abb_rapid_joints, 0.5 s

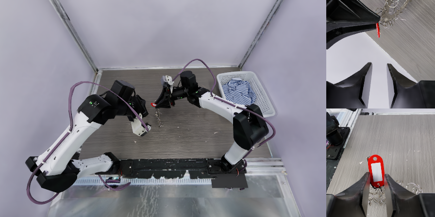R joints 34 99 71 5 -65 -14, 276 61 221, -19 97 -16, 98 16 -14, 22. L joints -39 67 82 -68 8 111, 235 124 292, 37 -48 -80, -33 73 -60, 24. Camera -112 15 856, 49 2 -87, 0 -100 -3
T_ROB_R: MoveAbsJ [33.6,99.3,70.8,4.6,-65.2,-13.7], vmax, fine, tool0;
T_ROB_R: g_MoveTo 22.1;
T_ROB_L: MoveAbsJ [-39.4,67.0,81.9,-68.1,7.6,111.4], vmax, fine, tool0;
T_ROB_L: g_MoveTo 23.9;

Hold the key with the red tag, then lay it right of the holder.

T_ROB_R: MoveAbsJ [33.5,103.9,77.8,12.2,-78.0,-13.0], vmax, fine, tool0;
T_ROB_R: g_MoveTo 0.0;
T_ROB_L: MoveAbsJ [-42.4,67.9,84.6,-68.7,5.2,110.3], vmax, fine, tool0;
T_ROB_L: g_MoveTo 23.6;
